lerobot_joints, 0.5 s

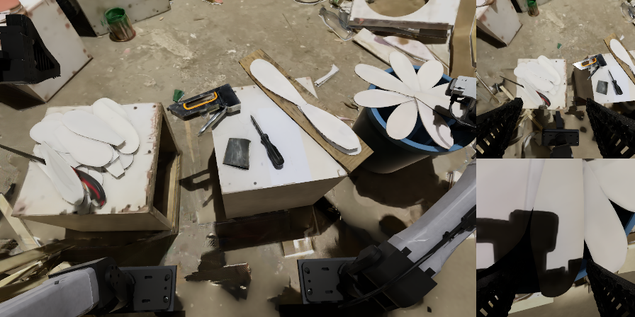R joints -48 157 143 -64 -8 -106, 392 -636 -12, 24 -6 -97, 82 -52 23, 90. L joints 13 76 98 -84 7 10, 274 274 307, 47 -1 -88, 1 -100 1, 94. Camera 43 7 545, 39 -3 -92, -4 -100 2
{"right_j1.pos": -48.3, "right_j2.pos": 156.6, "right_j3.pos": 142.7, "right_j4.pos": -64.3, "right_j5.pos": -7.8, "right_j6.pos": -106.0, "right_grip.pos": 95, "left_j1.pos": 12.8, "left_j2.pos": 76.4, "left_j3.pos": 98.4, "left_j4.pos": -83.9, "left_j5.pos": 6.6, "left_j6.pos": 9.8, "left_grip.pos": 100}

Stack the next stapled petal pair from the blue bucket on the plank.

{"right_j1.pos": -47.9, "right_j2.pos": 160.8, "right_j3.pos": 148.2, "right_j4.pos": -64.4, "right_j5.pos": -8.0, "right_j6.pos": -105.4, "right_grip.pos": 96, "left_j1.pos": 12.8, "left_j2.pos": 76.4, "left_j3.pos": 98.4, "left_j4.pos": -83.9, "left_j5.pos": 6.6, "left_j6.pos": 9.8, "left_grip.pos": 100}
